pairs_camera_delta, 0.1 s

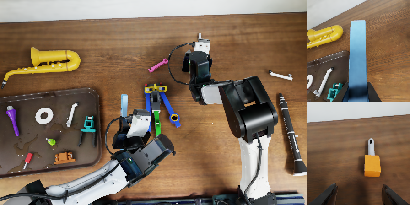R 163 -194 990, 8 -69 71, 99 10 -1, 46. L -92 56 791, -34 -65 67, 88 4 48, 17. Camera 890, 0 -36 -93

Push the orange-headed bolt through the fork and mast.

R: position x=+13 y=+1 z=+3 rotation rx=+0.0 ry=+2.1 rz=+1.3 grip=+1 | L: rotation rx=+0.0 ry=+0.0 rz=+0.0 grip=-13
